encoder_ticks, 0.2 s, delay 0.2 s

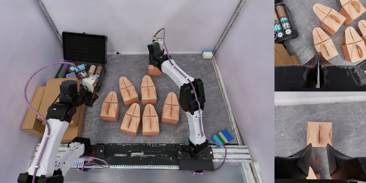R joints 26 127 114 -28 25 17, 551 -102 158, 79 -7 -61, -6 -100 4, 39. L joints -7 48 54 -44 18 14, 240 228 239, 70 -41 -59, -50 -87 1, 0. Camera -139 -8 952, 50 3 -87, 2 -100 -2
2339,3497,3340,1732,2330,2242,39,1963,2594,2665,1547,2255,2202,0

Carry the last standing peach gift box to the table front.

2330,3537,3410,1695,2320,2261,40,1964,2594,2665,1547,2255,2202,0
